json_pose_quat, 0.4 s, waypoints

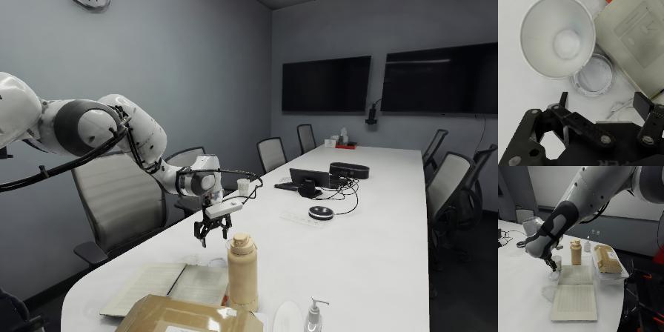R 728 35 105, -4 -8 -100, -94 34 1, 88. Camera 111 -532 638, 81 53 -26, 55 -84 -1
{"arm": {"position": [0.728, 0.035, 0.105], "rotation": [0.036, 0.576, -0.817, 0.021], "gripper": 0.088}}

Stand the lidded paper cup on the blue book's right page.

{"arm": {"position": [0.724, 0.028, 0.017], "rotation": [0.035, 0.562, -0.826, 0.023]}}
